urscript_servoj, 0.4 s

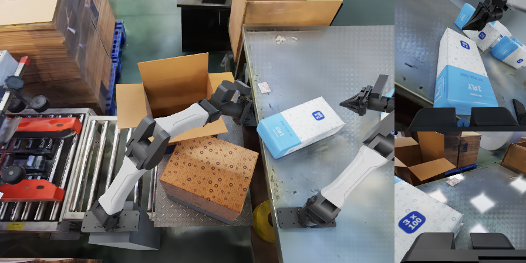R joints -44 141 128 -86 -64 -107, 425 -570 422, 57 70 -43, 80 -59 10, 0. L joints -48 139 113 -2 37 -18, 336 -187 425, 3 -93 -37, -81 -24 53, 0. Camera -122 46 1212, 48 -1 -88, -2 -100 0
servoj([-0.7607, 2.4579, 2.2253, -1.4993, -1.1187, -1.8614]) # right
rq_move(255) # right
servoj([-0.8295, 2.4225, 1.9702, -0.0264, 0.6524, -0.3110]) # left
rq_move(255) # left

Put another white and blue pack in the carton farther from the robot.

servoj([-0.7603, 2.4550, 2.2290, -1.4978, -1.1175, -1.8625]) # right
servoj([-0.7382, 2.4843, 2.1341, -0.3194, 0.6410, -0.4036]) # left
